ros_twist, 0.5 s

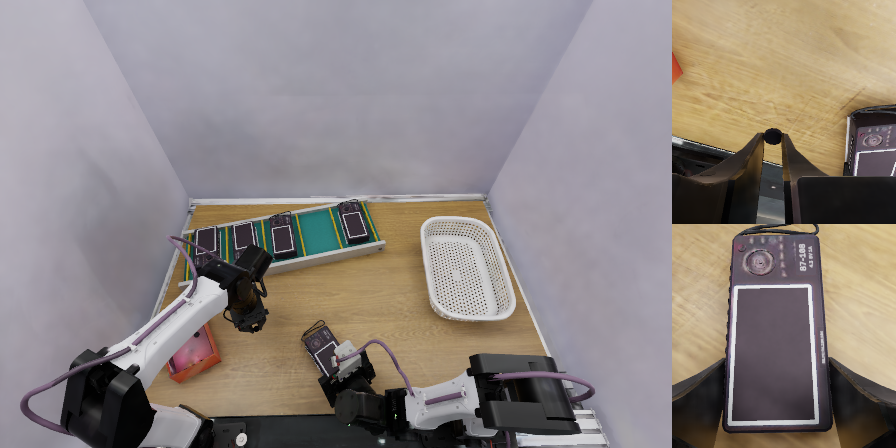R 138 -19 35, 77 46 -45, 52 -85 2, 76. L 233 186 118, 17 8 -98, 38 -93 -1, 13. Camera -66 -8 887, 62 -3 -78, -5 -100 -1

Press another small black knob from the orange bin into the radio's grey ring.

right_twist: {linear: {x: 0.000, y: 0.000, z: 0.000}, angular: {x: 0.00, y: 0.00, z: 0.00}}
right_gripper: {position: 0.061}
left_twist: {linear: {x: -0.037, y: -0.234, z: -0.033}, angular: {x: 0.03, y: -0.10, z: 0.10}}
left_gripper: {position: 0.000}
